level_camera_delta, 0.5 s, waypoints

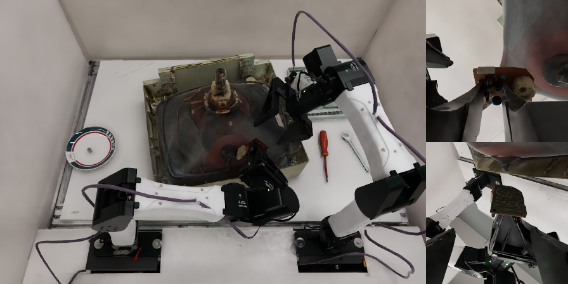R 137 654 397, -68 73 -2, 72 67 -18, 91. L 113 709 360, 28 34 90, -64 77 -10, 24. Camera 964, -1 87 48, 100 1 0

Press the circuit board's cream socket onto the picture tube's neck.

R499500497498499501500 L501493503505497501476
